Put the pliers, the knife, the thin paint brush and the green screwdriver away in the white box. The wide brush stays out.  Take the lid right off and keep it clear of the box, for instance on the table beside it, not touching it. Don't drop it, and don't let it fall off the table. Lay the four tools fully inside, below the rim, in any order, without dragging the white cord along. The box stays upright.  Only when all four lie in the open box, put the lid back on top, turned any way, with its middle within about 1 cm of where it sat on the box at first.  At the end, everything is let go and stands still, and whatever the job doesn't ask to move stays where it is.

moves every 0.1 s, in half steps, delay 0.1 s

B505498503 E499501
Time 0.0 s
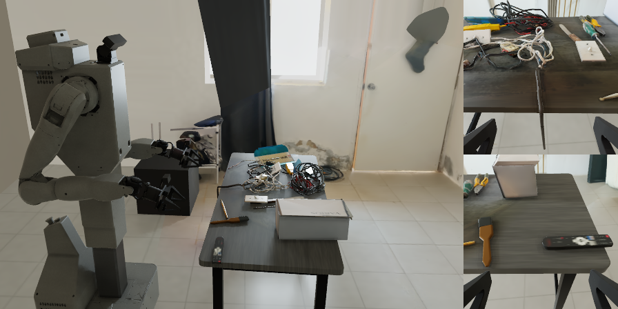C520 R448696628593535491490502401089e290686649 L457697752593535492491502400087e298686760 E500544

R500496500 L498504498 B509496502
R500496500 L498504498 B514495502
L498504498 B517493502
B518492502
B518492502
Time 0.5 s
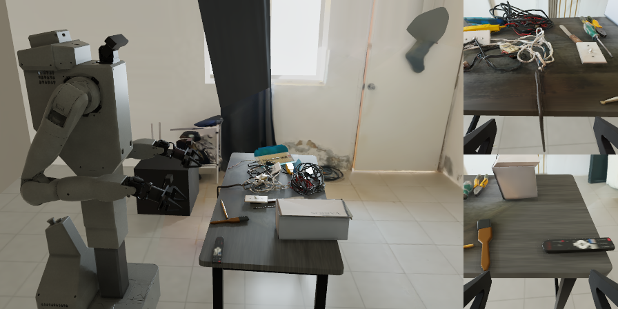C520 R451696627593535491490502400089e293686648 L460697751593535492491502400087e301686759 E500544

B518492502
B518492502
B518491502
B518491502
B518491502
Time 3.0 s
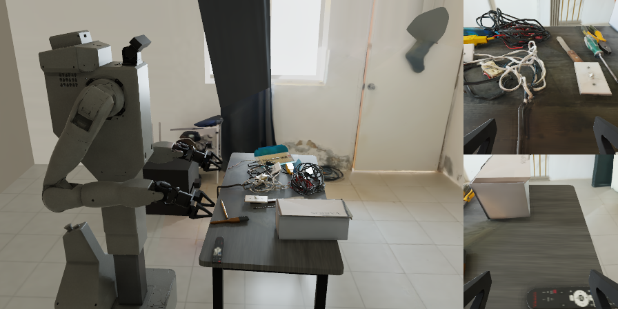C520 R481696617594535494493502400089e322686633 L486697741593535495494502400087e327686744 E500544

B518492502
B518491502
B518491502
B518491502
B518492502
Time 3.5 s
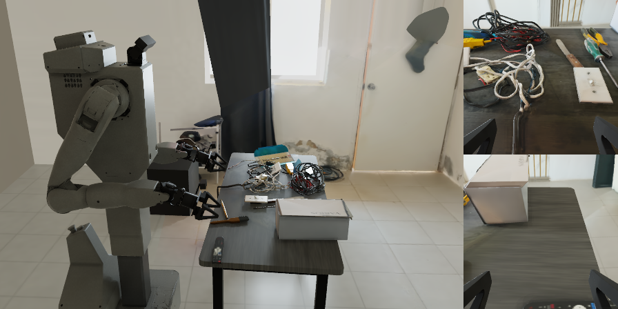C520 R487696615594535494493502400089e328686630 L492697739593535495494502400087e332686741 E500544

B518492502
B518492502
B518492502
B518491503
B518491502
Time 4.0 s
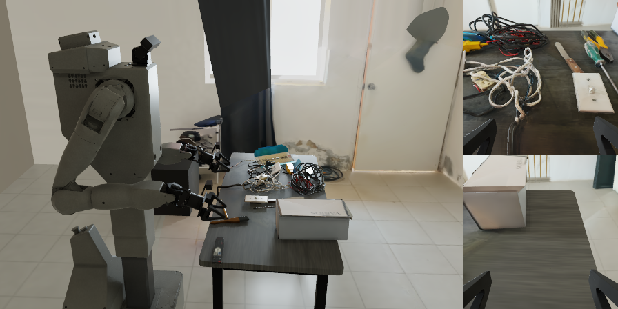C520 R493696613594535495494502400089e334686627 L497697737593535496495502400087e338686738 E500544

B518491502
B518492502
B518492502
B518492502
B518492502
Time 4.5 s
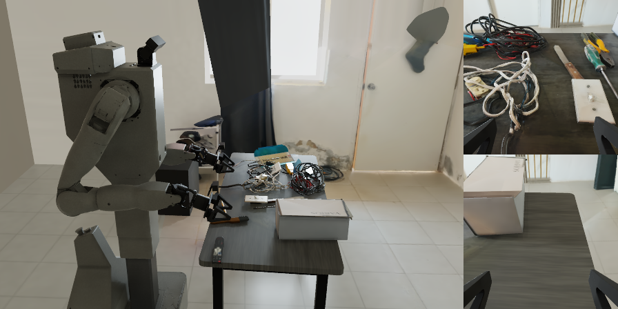C520 R499696611594535495494502400089e340686624 L503697735593535496495502400087e343686735 E500544

B518491502
B517491502
B517491502
B517492502
B518492503
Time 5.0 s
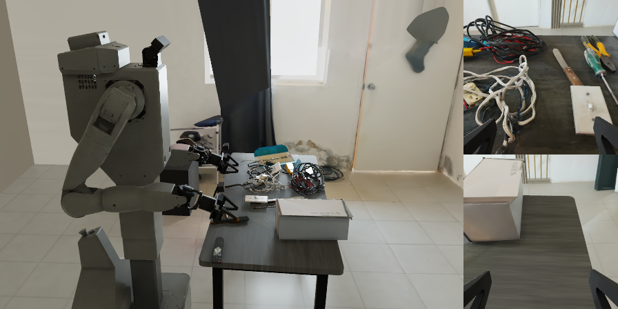C520 R505696609594535496495502400089e346686622 L508697733593535497496502400087e348686733 E500544

B518492503
B518492502
B518491502
B518491502
B518491502
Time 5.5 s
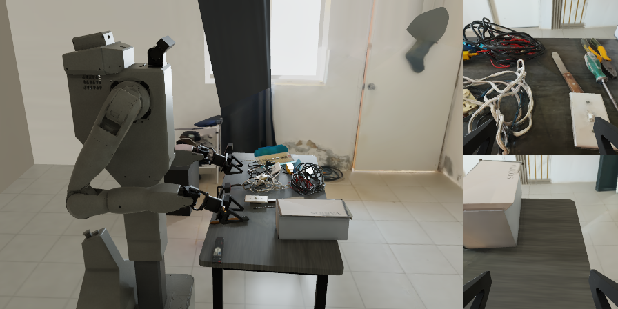C520 R511696607594535496495502400089e352686619 L513697731593535497496502400087e354686730 E500544

B518492502
B518492502
B518492502
B518492502
B518491502
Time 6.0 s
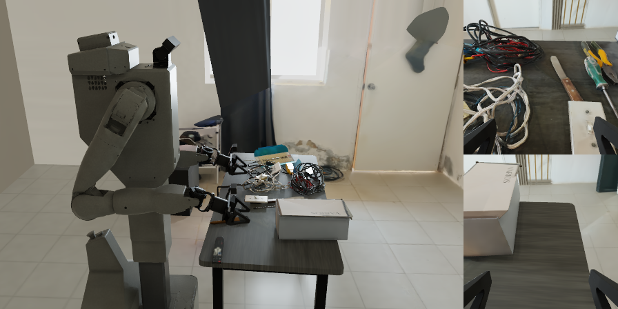C520 R517696605594535497496502400089e358686616 L518697729593535498497502400087e359686727 E500544

B518491502
B518491502
B518492502
B518492502
B518492503
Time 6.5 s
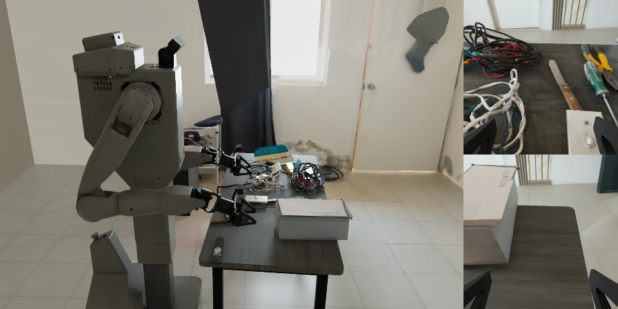C520 R523696603594535497496502400089e364686613 L524697727593535498497502400087e365686724 E500544

B518492502
B518491502
B518491502
B517491502
B517492502
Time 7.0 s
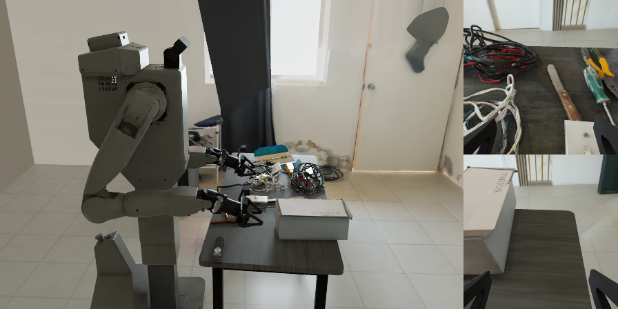C520 R529696601594535498497502400089e370686611 L529697725593535499498502400087e370686722 E500544

B517492503
B518492502
B518492502
B518491502
B513493502
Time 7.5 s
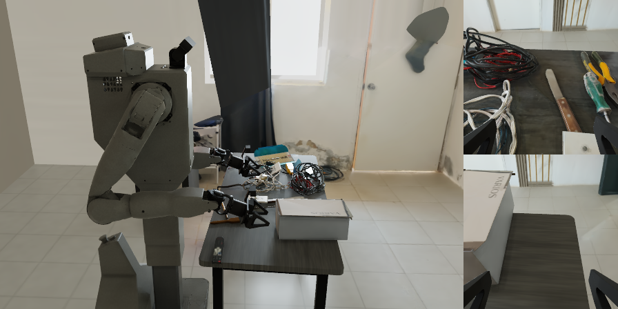C520 R535696599594535498498502400089e375686608 L535697724593535499498502400087e375686719 E500544

B509495501
B505497501
hold
hold
hold
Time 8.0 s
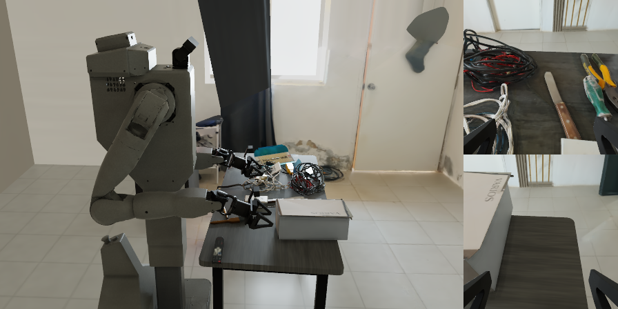C520 R537696599594535498498502400089e379686607 L537697723593535499499502400087e377685720 E500544

hold
R510500502508496506460 L488504492506510506460
R522498504516492512460 L476508482510518512460
R534494502522488516464 L466508480516526518460
R540490502524488516484 L460510478518528520477
R540492502524488518500 L460508476518528518492
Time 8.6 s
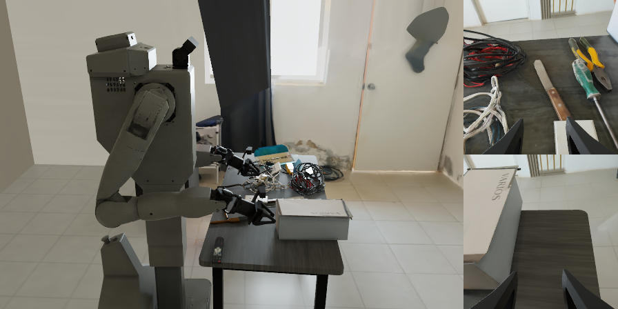C520 R542696600589544511504517401037e387689605 L531699719588546489483509402032e375683730 E500544

R540494506524486518500e570522464 L462510476518528518500
R540494506524486516500e572518458 L462510476518530518500
R540494498522486518500 L462508478518530518500
R540496498522488518500 L462508478518528518500
R542492506524488518500 L462510476518530518500
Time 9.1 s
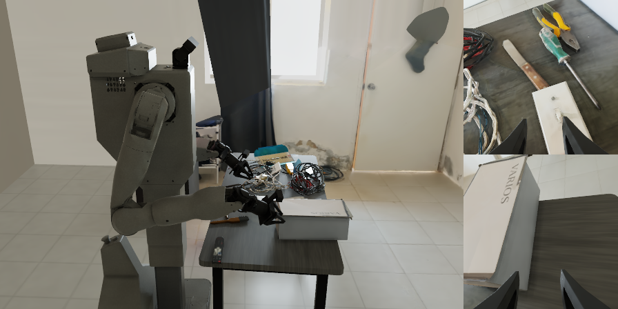C520 R550695601578553532510541409037e403693595 L521702712574563476457517411032e377678751 E500544

R538496498522486518500e558478338 L462508476518530518500
R536500496524482522500e566464324 L464508480518528518500
R542502496528482526500e578452318 L468504480518528516500
R548498498532480528500e592444324 L466506478518530518500
R552494494534480530500e602436332 L468504482518530518500
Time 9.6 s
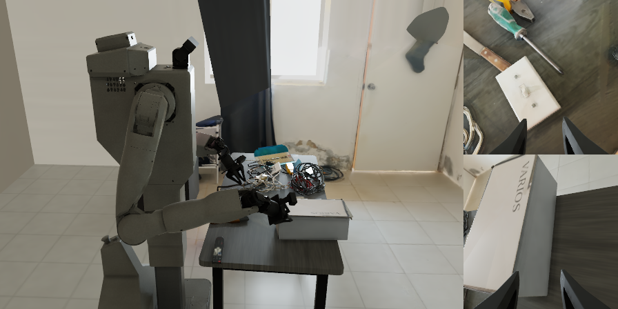C520 R557695604568554549513557419037e415689572 L510706705553579469432518428032e383674766 E500544

R556496490534480532500e608428342 L470504484518530516500
R558494488536480532500e612422352 L474504480518524516500e486558394
R560492484536480532500e614416364 L460508462514526520500e500550414
R562490482534482532500e616410376 L454508460516530524500e522536452
R562488478532482530500e616404386 L460506466518532522500e542524486
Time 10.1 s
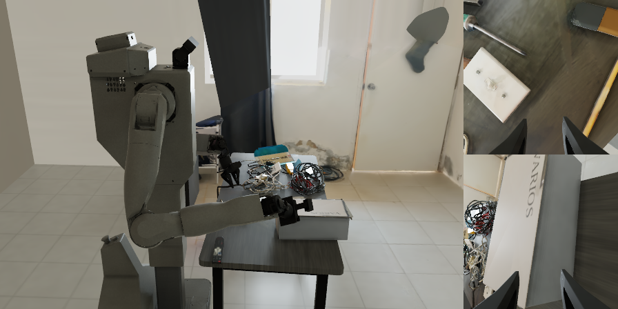C520 R564695607550552570510577437037e431678550 L500709699531590470415513450032e388678764 E500544

R562484478532484528500e614398398 L468504476520530518500
R560484478532484526500e614396412 L474502478518528514500
R560484478532484526500e618390420 L474512484516528516500e556506522
R562484480534484528500e628372424 L476522486518528516500e554508512
R556484476530486524500e622368428 L488532490512518510500
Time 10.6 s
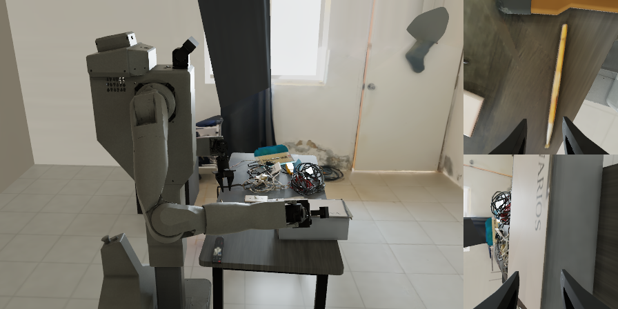C520 R572695609533543584503588453037e449664536 L490713693508598481403503476032e398681765 E500544

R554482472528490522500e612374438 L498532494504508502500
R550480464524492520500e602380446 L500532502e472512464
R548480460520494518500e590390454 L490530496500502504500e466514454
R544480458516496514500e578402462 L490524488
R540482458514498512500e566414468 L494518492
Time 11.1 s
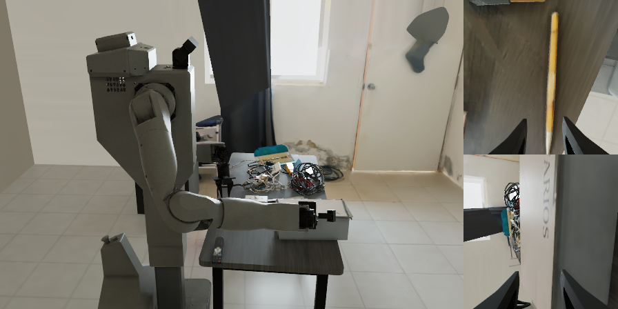C520 R576695611524536590498593463037e461652530 L490720691505598482402501480032e397683760 E500544

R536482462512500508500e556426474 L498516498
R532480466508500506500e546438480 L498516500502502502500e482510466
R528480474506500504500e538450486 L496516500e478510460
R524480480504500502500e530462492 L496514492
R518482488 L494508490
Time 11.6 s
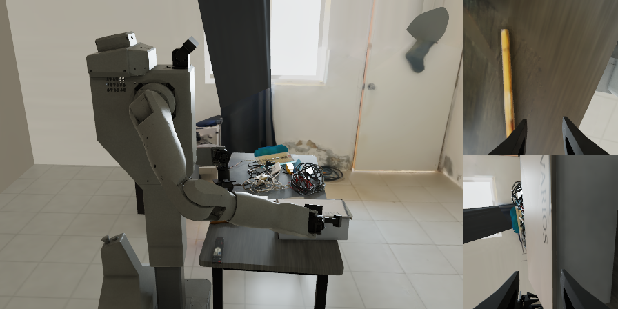C520 R579694607521532592493595469037e469642527 L490723692505598483402501481032e395685755 E500544

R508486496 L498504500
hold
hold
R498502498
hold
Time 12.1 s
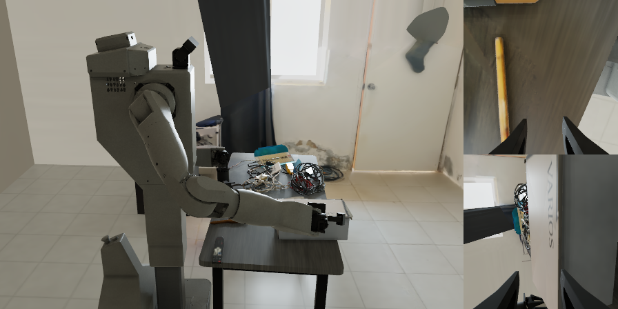C520 R581692606521531593494595469037e472641528 L489723691504598483402501481032e395685753 E500544

hold
R502516514512498498500 L522500518500502500500
R504532526522494496500 L546498536
R502554540526492496500 L558510544502502498500
R502552550524492498500 L554518536
R506528538516496498500e534516536 L530518520
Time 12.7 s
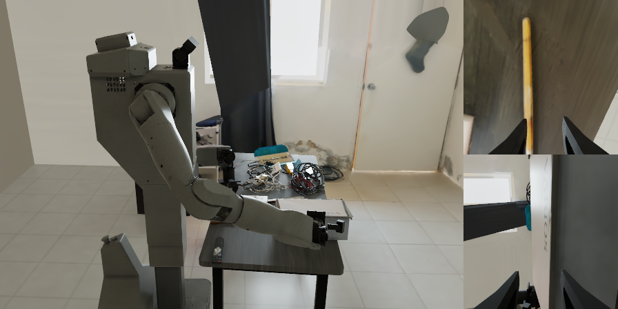C520 R581699610519514597497599487037e475645533 L499725699505598483402502483032e399686755 E500544

R506518532512496498500e534502526 L508522506
R514506524510498494500 L502526500
R522500522510500494500 L498528498
R510508528508498496500 L496524498
R504508522e526490514 L498512496
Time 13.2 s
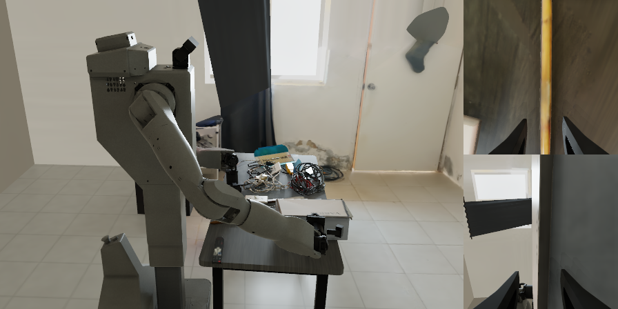C520 R582703616516504599499600496037e481648539 L500731701504599484401502483032e400686755 E500544

R502506520e524482506 L500506496
R510492514 L500504496
R518480514 L500504496e504498506
R510492518 L500504496e504498506
R506500520e520488508 L498506498
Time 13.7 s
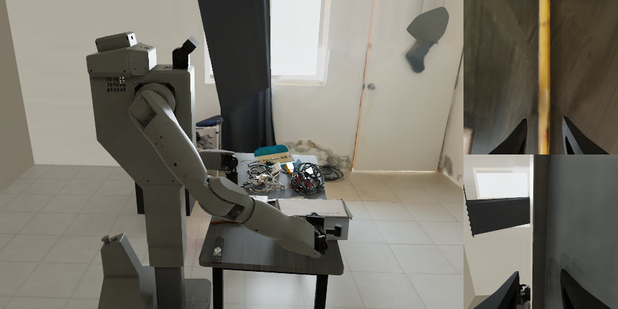C520 R582704619516504599499600496037e484647541 L499733699504598482401501484032e399686754 E500544

R504500518e522482506 L500504502
R506492512500498498462 L500502502500500500469
R512482504502500496462 L502500500500500500469
R506494504500500498478 L502498500500500500484
R502502504498498500492 L502500502500500500491
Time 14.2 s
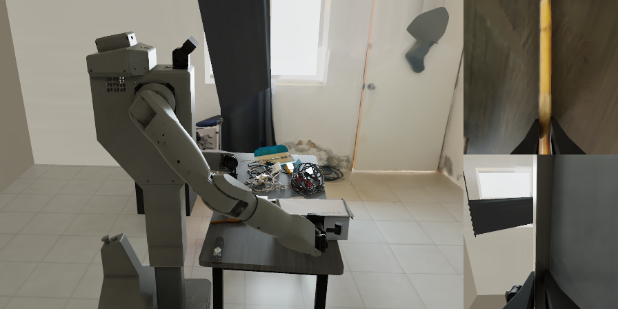C520 R583703621516503599499600497009e486645541 L499733699504598483401501484010e399686754 E500544

R500502504500498500492 L500500500500500500491
R500502504500500498492 L500500500500500500491
hold
hold
hold
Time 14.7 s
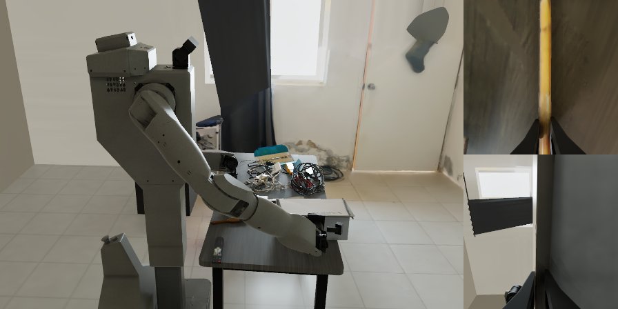C520 R583703621516502599500600498009e486644541 L499733699504598483401501484010e400686755 E500544

hold
R500478500 L500464500
R500456500 L500426500
R494450482498498500492 L506410500500504496491
R496448462 L512416502500508494491
R496448454 L506424502500510496491e542486546
